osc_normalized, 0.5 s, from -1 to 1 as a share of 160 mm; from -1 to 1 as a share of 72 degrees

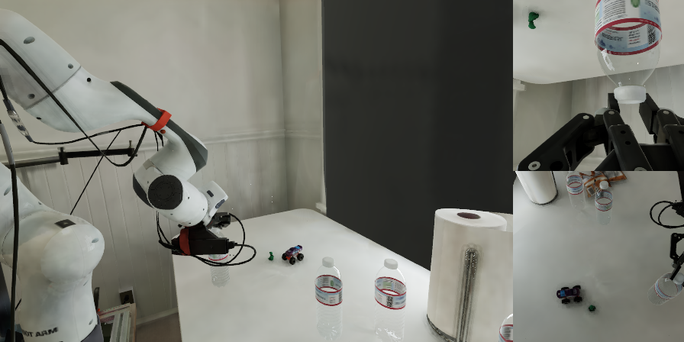R 360 199 207, 42 71 -57, -86 51 -1, 27. Camera 199 -548 521, 38 91 -19, 92 -40 -6

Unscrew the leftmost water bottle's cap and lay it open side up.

[0.005, 0.004, -0.059, 0.000, 0.000, 0.000, 0.99]
